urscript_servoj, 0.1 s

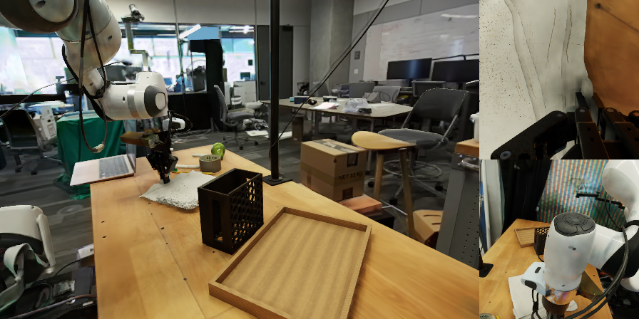R joints 27 36 25 -99 -20 132 28, 435 507 22, 1 0 -100, -54 84 -1, 9. Camera 332 -384 353, 38 87 -30, 91 -41 -5
servoj([0.4789, 0.6272, 0.4359, -1.7360, -0.3405, 2.3060, 0.4858])
rq_move(228)

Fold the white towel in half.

servoj([0.4506, 0.5666, 0.4571, -1.7517, -0.3093, 2.2596, 0.4586])
rq_move(255)
